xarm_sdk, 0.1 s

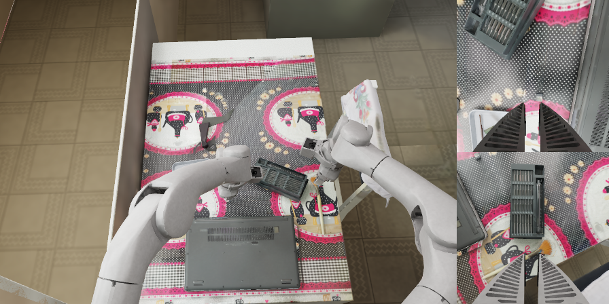R 586 -275 123, 10 5 -99, 90 -44 7, 22. L 575 26 58, 15 8 -98, -98 -10 -16, 23. Camera 36 6 1309, 49 1 -87, -2 -100 -2
right.set_servo_cartesian([586.5, -274.7, 123.2, 176.1, -5.2, 64.5])
right.set_gripper_position(152)
left.set_servo_cartesian([575.0, 25.9, 58.4, -170.8, 3.8, -83.4])
left.set_gripper_position(163)

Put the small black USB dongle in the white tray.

right.set_servo_cartesian([586.4, -274.5, 123.3, 176.0, -5.2, 64.5])
right.set_gripper_position(148)
left.set_servo_cartesian([563.2, 12.0, 60.1, -171.5, 4.0, -83.1])
left.set_gripper_position(171)
